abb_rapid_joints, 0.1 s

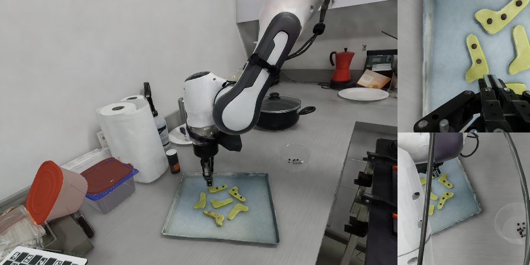R joints -1 43 19 -108 -23 148 -1, 586 212 45, -2 3 -100, -57 82 4, 5. Camera 251 594 488, 60 -66 -45, -77 -62 -13
MoveAbsJ [-0.6,43.4,19.4,-107.7,-22.5,147.6,-1.0], vmax, fine, tool0;
g_MoveTo 5.3;

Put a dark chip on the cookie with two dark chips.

MoveAbsJ [1.2,45.4,17.1,-105.5,-24.3,147.9,0.1], vmax, fine, tool0;
g_MoveTo 0.0;
